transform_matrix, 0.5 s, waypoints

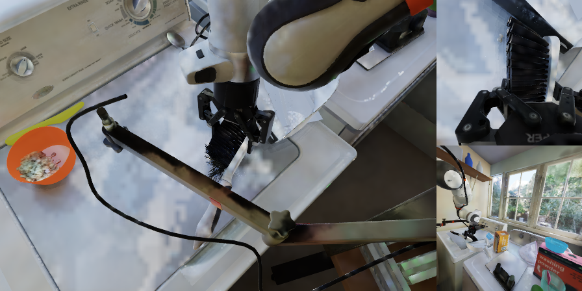R 461 -304 38, 7 26 -96, -69 71 14, 72. Camera 566 -62 533, -13 -44 -89, -96 28 0
matrix: -0.715 -0.695 0.074 0.461 -0.659 0.706 0.258 -0.304 -0.231 0.136 -0.963 0.038; gripper: 0.072

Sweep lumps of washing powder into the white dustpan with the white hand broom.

matrix: -0.718 -0.692 0.075 0.463 -0.659 0.710 0.249 -0.304 -0.226 0.129 -0.966 0.025; gripper: 0.032
